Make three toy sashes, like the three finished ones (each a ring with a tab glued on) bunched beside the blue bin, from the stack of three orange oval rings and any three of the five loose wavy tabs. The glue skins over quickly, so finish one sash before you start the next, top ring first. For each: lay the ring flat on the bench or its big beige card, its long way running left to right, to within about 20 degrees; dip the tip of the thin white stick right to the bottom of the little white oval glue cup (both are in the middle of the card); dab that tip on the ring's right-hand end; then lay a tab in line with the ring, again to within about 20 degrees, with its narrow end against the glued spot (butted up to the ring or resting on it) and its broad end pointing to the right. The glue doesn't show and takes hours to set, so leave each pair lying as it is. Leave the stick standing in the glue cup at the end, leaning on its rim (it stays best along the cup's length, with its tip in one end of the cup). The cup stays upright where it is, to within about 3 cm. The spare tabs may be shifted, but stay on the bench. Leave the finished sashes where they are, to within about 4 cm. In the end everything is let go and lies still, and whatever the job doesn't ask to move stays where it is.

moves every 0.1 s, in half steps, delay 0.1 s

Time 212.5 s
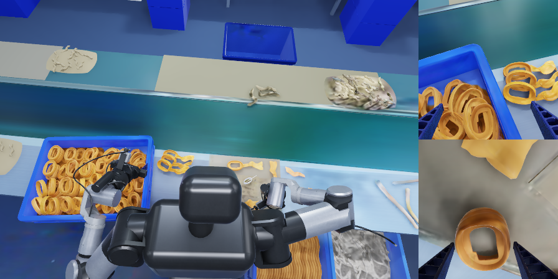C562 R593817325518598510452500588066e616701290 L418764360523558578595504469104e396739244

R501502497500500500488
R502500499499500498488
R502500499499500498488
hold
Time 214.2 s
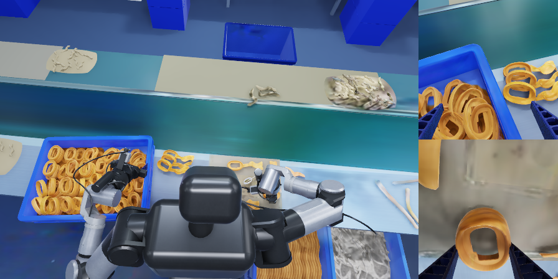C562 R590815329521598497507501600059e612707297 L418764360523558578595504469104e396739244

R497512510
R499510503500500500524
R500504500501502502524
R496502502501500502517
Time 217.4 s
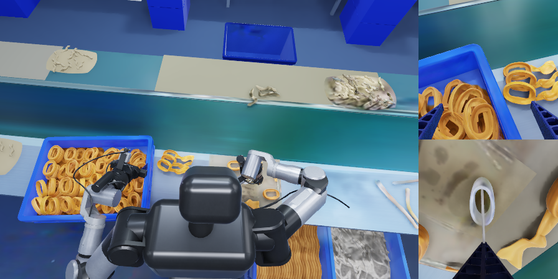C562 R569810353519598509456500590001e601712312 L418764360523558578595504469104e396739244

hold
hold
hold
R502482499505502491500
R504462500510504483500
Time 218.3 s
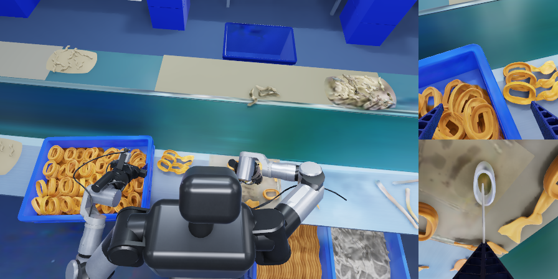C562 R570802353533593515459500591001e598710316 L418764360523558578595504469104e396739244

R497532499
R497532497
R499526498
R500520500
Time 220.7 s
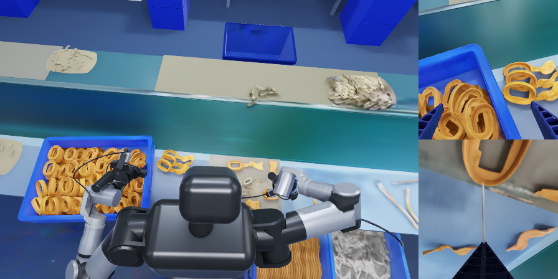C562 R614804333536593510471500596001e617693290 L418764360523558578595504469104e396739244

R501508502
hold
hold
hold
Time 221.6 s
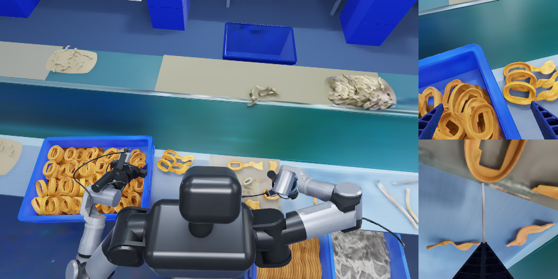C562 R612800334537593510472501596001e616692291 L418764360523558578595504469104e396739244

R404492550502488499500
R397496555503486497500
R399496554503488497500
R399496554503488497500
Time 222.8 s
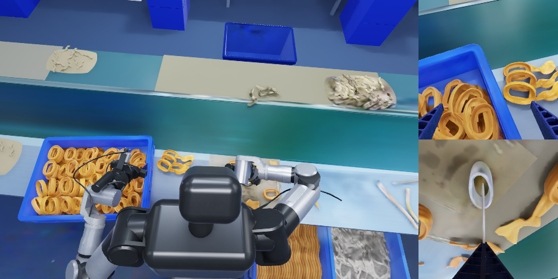C562 R570805354537591518456500590001e595714316 L418764360523558578595504469104e396739244

R496518500497500503500
R496508502499500503520
R502500504500500500520
R501498502500500500513
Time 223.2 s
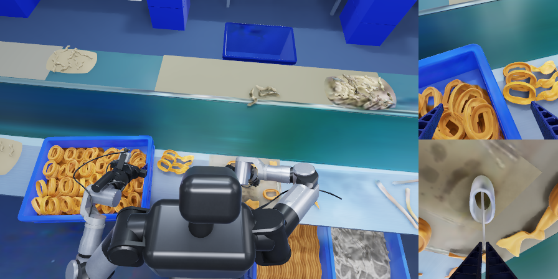C562 R569809353535592517456500590013e595715317 L418764360523558578595504469104e396739244

hold
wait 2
R501482502
R501468502
R510472503503516503500
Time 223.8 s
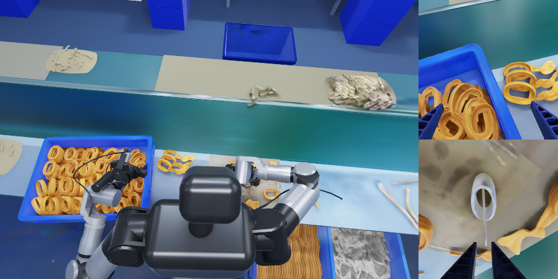C562 R569807353535592516456501590020e595714317 L418764360523558578595504469104e396739244

R519484503505534507500
R534494504506554510523
R542498502508568514523
R545500503510572513512
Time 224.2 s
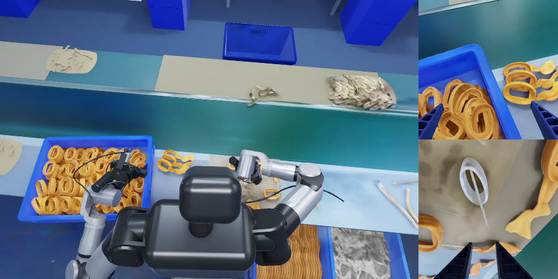C562 R573804353533594510485495599036e598712315 L418764360523558578595504469104e396739244

R543500504510572513500
R543500504509574516500
R545500505509574516500
R545500505508572514500
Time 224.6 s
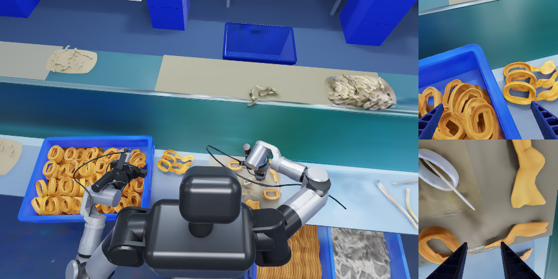C562 R582804354524597500539490592042e602711311 L418764360523558578595504469104e396739244

R545500503508572514500
R545500503510572513500
R546500503510572513500
R544500502509574516500
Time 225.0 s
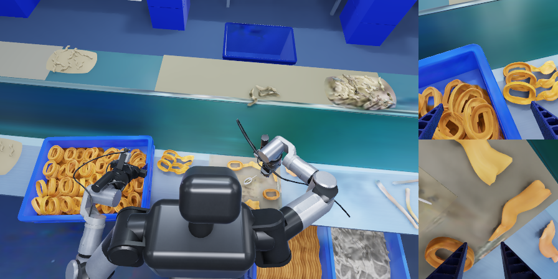C562 R590804354512599497581492558042e606709306 L418764360523558578595504469104e396739244

R546500503509574516500
R540514503506558510500
R531530502505544507500e503524481
R513522499502524506500e500522489
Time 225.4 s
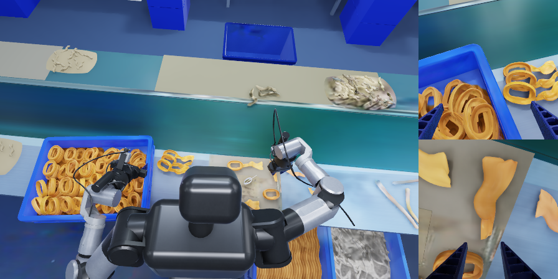C562 R598806355501600499599499514042e609709302 L418764360523558578595504469104e396739244

R506508498501506502500
hold
hold
hold
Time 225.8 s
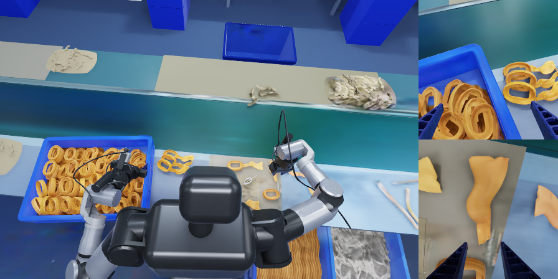C562 R599807355500600500600500508042e609712301 L418764360523558578595504469104e396739244

hold
R499534503498498501500
R499570507498494501500
R501556502
R504526500
R503510501500502500466
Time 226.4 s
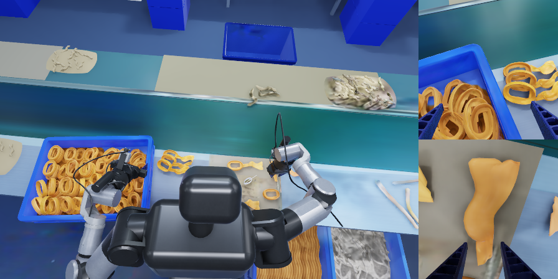C562 R599817356499600499599501511042e606717303 L418764360523558578595504469104e396739244

R499506498500502500466
R501502497500500500479
R499500498500500500488
R500500500500500500488
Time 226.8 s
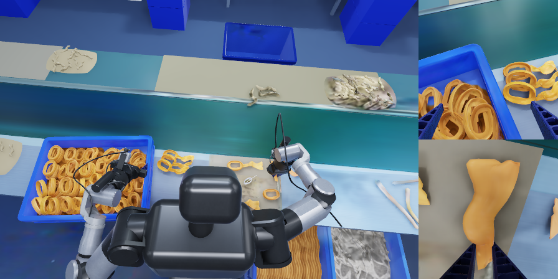C562 R599818356499600500599501510021e606717303 L418764360523558578595504469104e396739244

R500500500500500500488
hold
R500468500
R500436500
R505444496502516499490
R505468485502532499490
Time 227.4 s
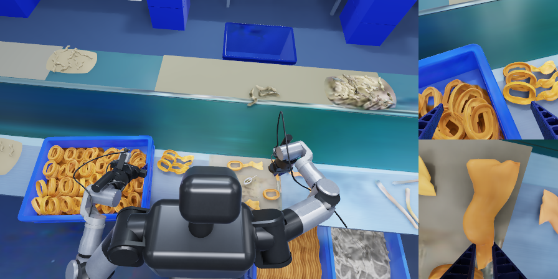C562 R600810356500600500600500507021e608713301 L418764360523558578595504469104e396739244

R512490467498552501490
R517496463498566501490
R520500459500570500490
R518500460502570499490
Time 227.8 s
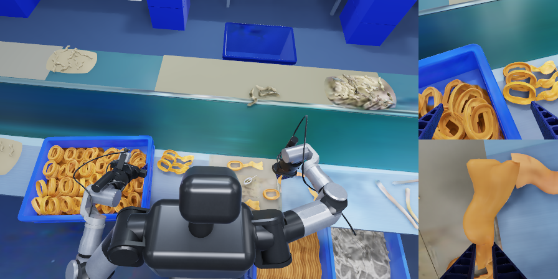C562 R603808350499600499594500466021e612710295 L418764360523558578595504469104e396739244

R519500458500568500490
R518500458500568500490
R519500458500570500490e516486455
R518500458501568502490e514486455
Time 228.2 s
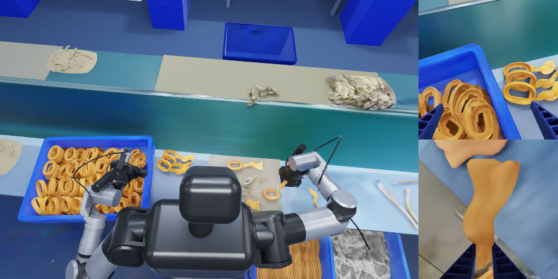C562 R607808341500600500563500423021e616705287 L418764360523558578595504469104e396739244

R518498460500570500490
R519498458500570500490
R514512466500554500490
R512528471500542500490
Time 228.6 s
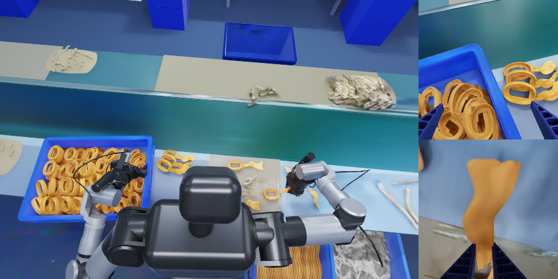C562 R611808333500600500517501401021e619701280 L418764360523558578595504469104e396739244

R505520487500522500490
R503506492
hold
hold
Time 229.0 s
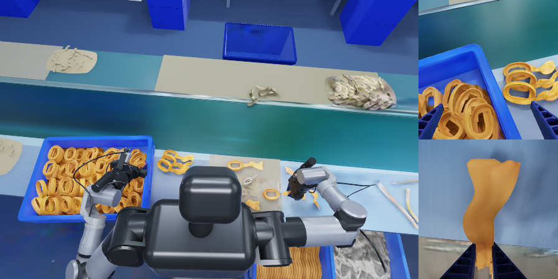C562 R612811330500600500503500400021e619702278 L418764360523558578595504469104e396739244

R496520502
R493542503
R483534500
R482514503
R483504505
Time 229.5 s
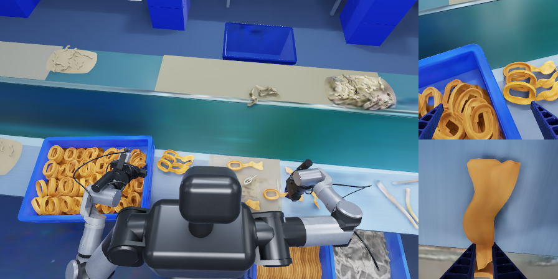C562 R610817330500600500503500400021e618706278 L418764360523558578595504469104e396739244

R484502502
R490500502501498502521
R494502500501498502521
R498502501500500500515
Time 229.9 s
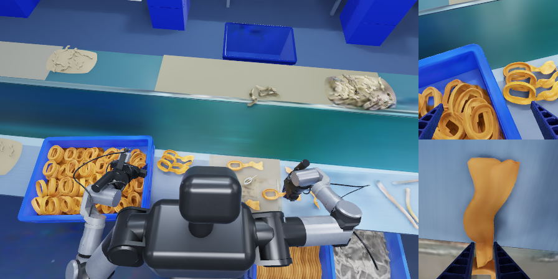C562 R608817330499600500504500400032e618707279 L418764360523558578595504469104e396739244

hold
hold
hold
R500466500
R500432500
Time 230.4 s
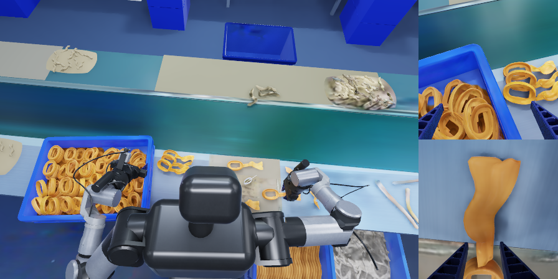C562 R608816330499600500503500400040e618705279 L418764360523558578595504469104e396739244

R502422504
R497430499
R497430499500500500540
R499428498500500500540
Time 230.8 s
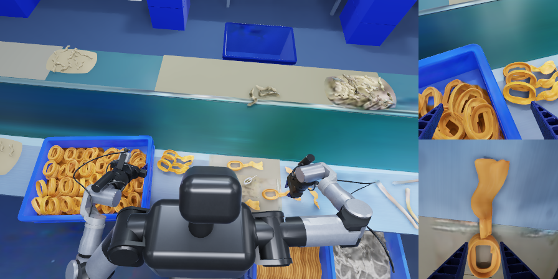C562 R608801331499600500503500400047e620693277 L418764360523558578595504469104e396739244

R500438500500498500540
R500448500502498499530
R499472498500500500518
R500492500500500500506
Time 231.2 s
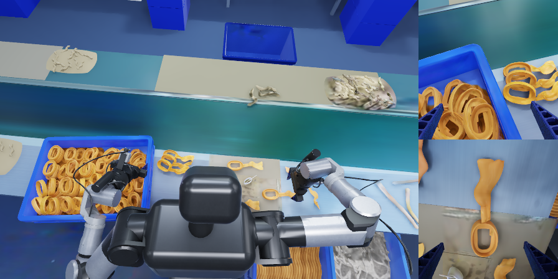C562 R608790330499600501503501400100e619682277 L418764360523558578595504469104e396739244

hold
hold
hold
hold
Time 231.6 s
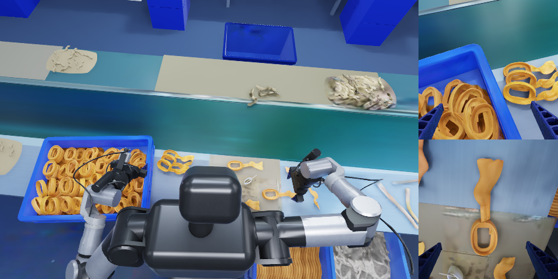C562 R608789330499600500503500400103e619682277 L418764360523558578595504469104e396739244

hold
hold
hold
hold
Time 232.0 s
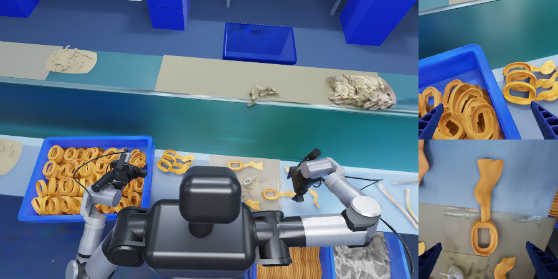C562 R608789330499600501503501400103e619681277 L418764360523558578595504469104e396739244

hold
hold
hold
hold
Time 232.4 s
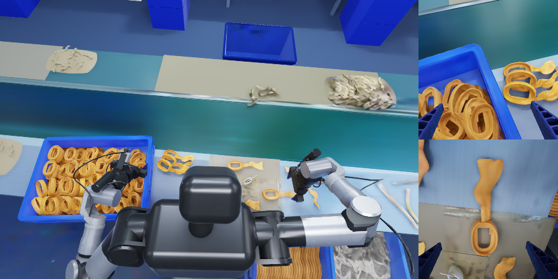C562 R608789330499600501503501400103e619681277 L418764360523558578595504469104e396739244

hold
hold
hold
hold
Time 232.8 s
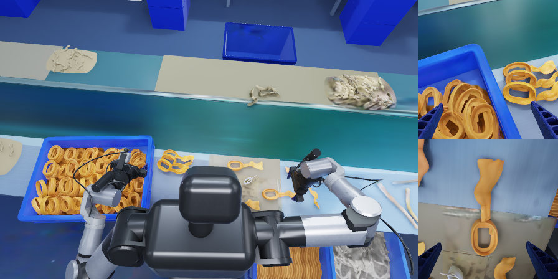C562 R608789330499600501503501400103e619681277 L418764360523558578595504469104e396739244

done
